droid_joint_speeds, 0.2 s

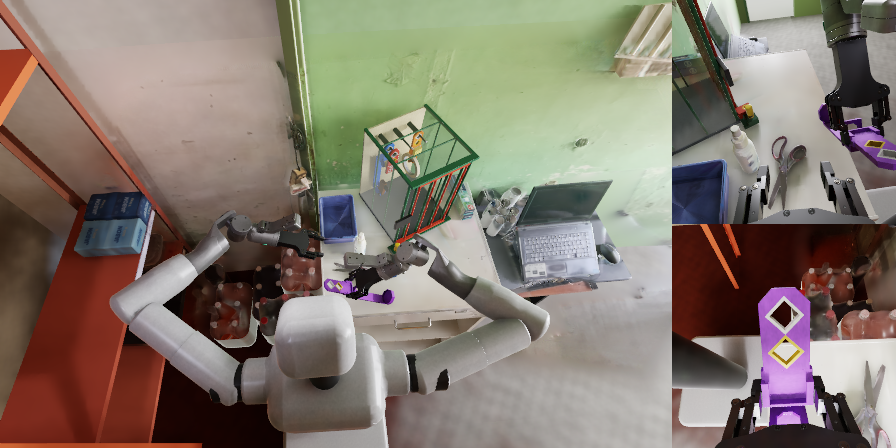R joints 88 72 -84 -125 57 39 53, 285 -73 168, -6 69 -73, 100 5 -3, 45. L joints -118 50 122 -99 -87 4 -51, 399 12 241, -6 -91 -41, -100 7 -1, 50. Camera -133 -25 1241, 52 -1 -85, -5 -100 -1

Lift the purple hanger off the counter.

[-0.87, 0.00, 0.68, 0.26, 0.26, -0.64, 0.07, 1.00, 0.00, 0.00, 0.00, 0.00, 0.00, 0.00, 0.00, 0.31]
